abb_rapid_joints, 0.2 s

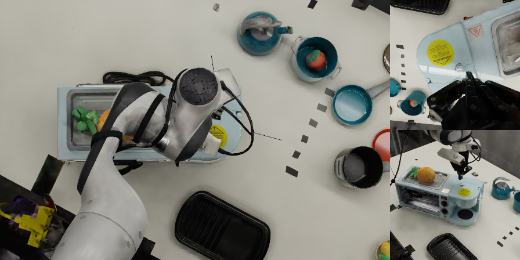R joints 1 16 -2 -110 1 127 -11, 614 -5 247, 0 0 -100, -18 98 0, 0. Camera 461 -66 1569, 8 3 -100, 49 -87 2
MoveAbsJ [1.1,16.2,-1.8,-110.4,0.9,127.4,-10.8], vmax, fine, tool0;
g_MoveTo 0.3;

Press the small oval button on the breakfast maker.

MoveAbsJ [0.6,16.1,-1.9,-111.1,0.9,128.1,-11.5], vmax, fine, tool0;
g_MoveTo 0.0;
